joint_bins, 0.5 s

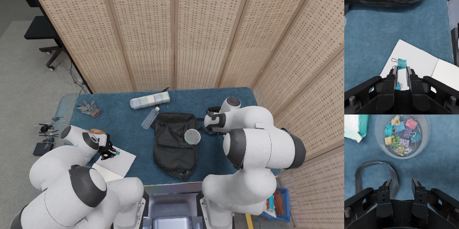R joints -19 1 12 -153 0 153 35, 414 -305 95, 0 0 -100, -100 -5 0, 37. L joints 13 -23 25 -169 -14 136 88, 257 352 127, 2 -39 -92, -100 -5 -1, 16. Camera -96 2 1160, 51 0 -86, 0 -100 0

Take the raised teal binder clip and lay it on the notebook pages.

128 128 128 128 128 128 128 112 119 163 142 131 113 157 156 0
